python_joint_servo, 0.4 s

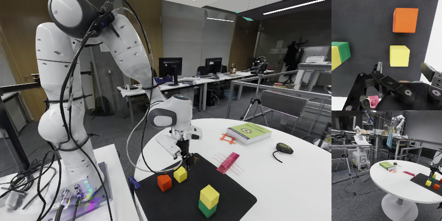R joints -4 9 -16 -149 9 158 -34, 408 -162 88, 0 0 -100, -8 100 0, 86. Camera 113 -578 575, 43 82 -37, 88 -48 -3
arm.servo_j([-0.068, 0.158, -0.282, -2.606, 0.157, 2.765, -0.586])
arm.gripper.move(0.086)

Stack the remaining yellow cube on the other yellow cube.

arm.servo_j([-0.051, 0.150, -0.295, -2.604, 0.138, 2.742, -0.556])
arm.gripper.move(0.087)
